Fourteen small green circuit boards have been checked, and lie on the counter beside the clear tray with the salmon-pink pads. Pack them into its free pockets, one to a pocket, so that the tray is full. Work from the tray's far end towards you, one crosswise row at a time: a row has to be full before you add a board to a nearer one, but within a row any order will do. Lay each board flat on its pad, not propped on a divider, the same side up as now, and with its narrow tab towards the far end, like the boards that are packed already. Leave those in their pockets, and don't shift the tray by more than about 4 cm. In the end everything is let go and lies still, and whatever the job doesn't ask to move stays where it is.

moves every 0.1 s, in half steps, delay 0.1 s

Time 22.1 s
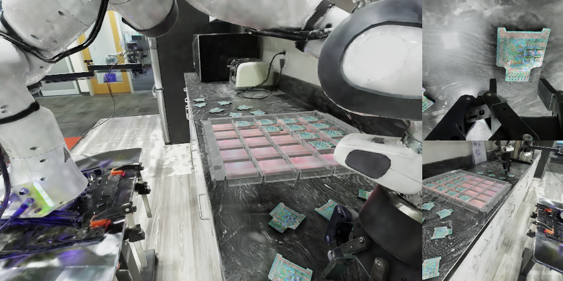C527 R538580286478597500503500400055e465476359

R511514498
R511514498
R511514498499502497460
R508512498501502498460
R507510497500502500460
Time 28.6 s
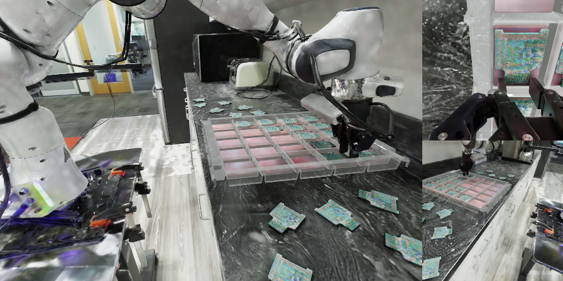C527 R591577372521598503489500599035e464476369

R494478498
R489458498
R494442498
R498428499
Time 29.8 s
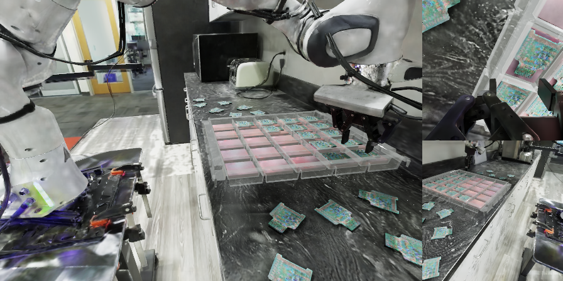C527 R590568365518598511445500584055e463472361

R468492443489384509500
R472498444487384508500
R475502443488386507500
R476504441487386506500
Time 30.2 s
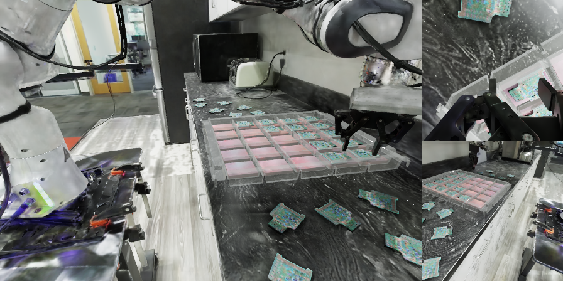C527 R585566356507599514405502532055e463475353

R477504440488386504500
R476502439486384503500
R476504439486384503500
R474504437487386501500
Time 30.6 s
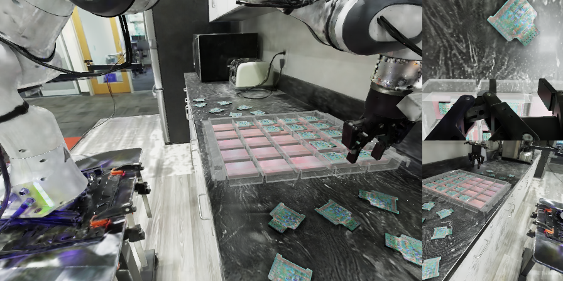C527 R583567349501599511402503481055e464477349

R474514442489394502500
R471522445489402502500
R474532456491424503500
R474540466493442503500
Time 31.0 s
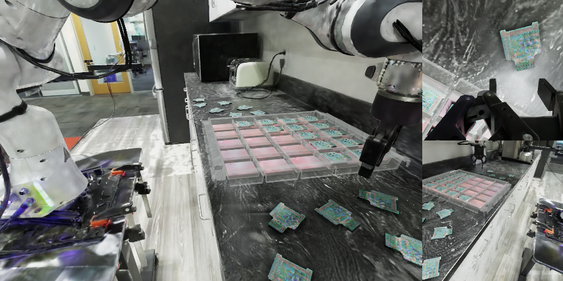C527 R581570340499600506428503430055e464479346

R480530480493464503500
R483520486495480504500
R487508491495490504500
R488500492495494504500
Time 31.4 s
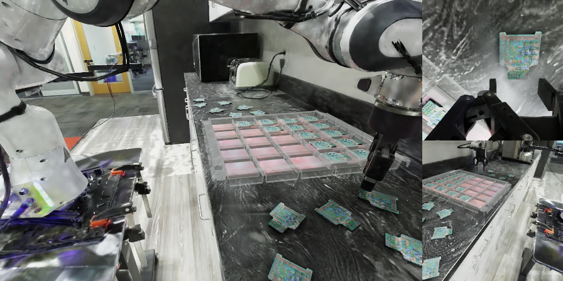C527 R580574338498600505438503421055e464479345

R489500491495496504500
R488500490493496503500
R488500492
R489500495
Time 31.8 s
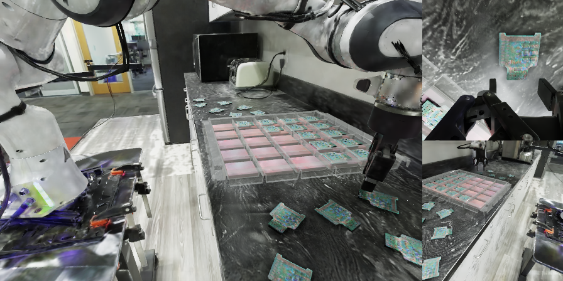C527 R579574338498600503440501420055e464480345

R489498498
R491496499
R494494498
R494492498
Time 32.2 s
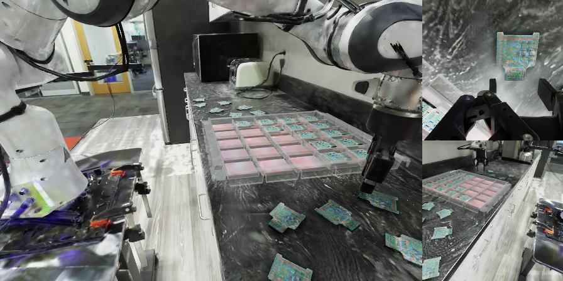C527 R579574337497600502440500420055e464479345

R496492499
R496494499
R497498501
hold
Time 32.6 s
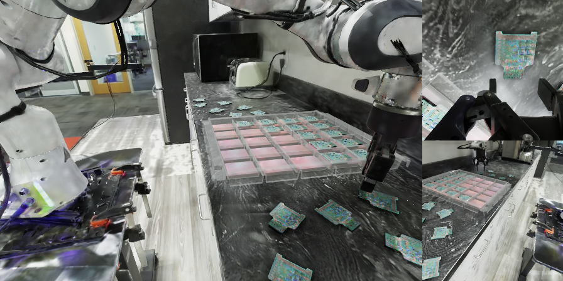C527 R579573337497600502440500420055e464479345

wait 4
R504522501
R506542502
R507550500
R510554499
